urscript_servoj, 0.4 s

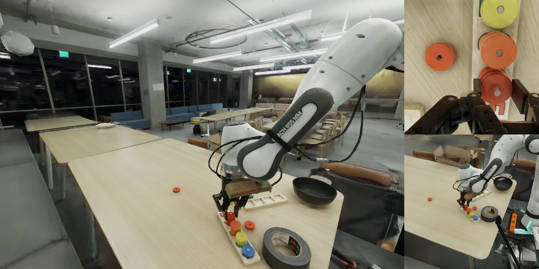R joints 6 7 9 -137 -3 145 46, 486 129 49, 0 1 -100, 48 88 0, 36. Camera 201 562 488, 68 -69 -25, -71 -70 -1
servoj([0.0984, 0.1246, 0.1544, -2.3957, -0.0561, 2.5381, 0.7969])
rq_move(145)

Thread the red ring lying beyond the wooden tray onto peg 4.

servoj([0.0982, 0.1177, 0.1538, -2.4089, -0.0571, 2.5486, 0.8007])
rq_move(255)
